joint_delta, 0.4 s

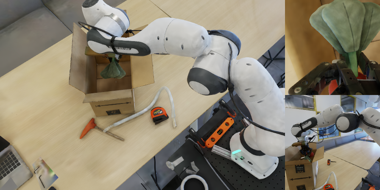R joints 24 45 -8 -66 4 101 69, 678 229 238, -15 -6 -99, 78 61 -15, 26. Camera 58 554 1228, 35 -28 -89, -64 -77 -1

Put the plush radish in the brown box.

R501549498492507551518475
